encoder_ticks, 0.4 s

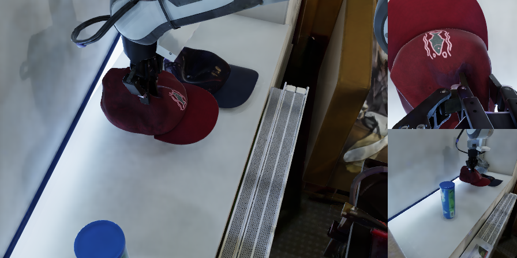R joints -20 38 10 -82 -4 115 -9, 684 -143 174, -7 7 -100, 4 100 6, 29. Camera 349 439 848, 24 -60 -77, -93 -37 0
1815,2482,2163,1117,2005,3353,1945,29

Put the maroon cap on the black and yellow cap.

1812,2475,2169,1142,2020,3307,1943,0
